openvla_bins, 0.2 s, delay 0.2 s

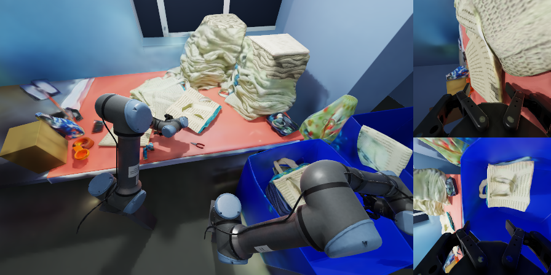R 715 291 818, -28 -5 96, 27 95 12, 87. L -421 -60 1218, -89 13 44, 41 63 66, 87. Camera 980, 0 -63 -78

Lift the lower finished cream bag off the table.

128 128 128 128 128 128 254 128 129 129 128 128 128 254
